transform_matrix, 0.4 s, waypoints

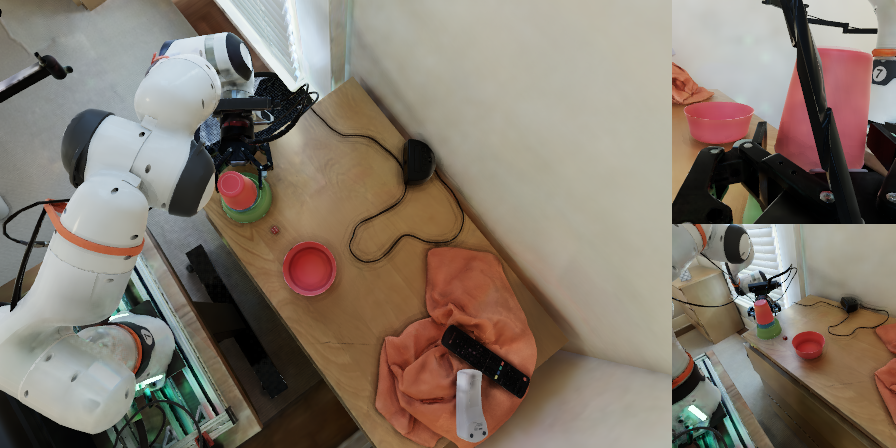R 354 169 86, -45 -89 9, -89 46 8, 88. Camera 408 -140 1065, 9 14 -99, 85 -53 0
matrix: 0.109 -0.886 -0.451 0.354 0.046 0.458 -0.888 0.169 0.993 0.076 0.090 0.086; gripper: 0.088

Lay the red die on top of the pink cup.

matrix: -0.081 -0.802 -0.592 0.375 -0.076 0.597 -0.799 0.194 0.994 -0.019 -0.109 0.150
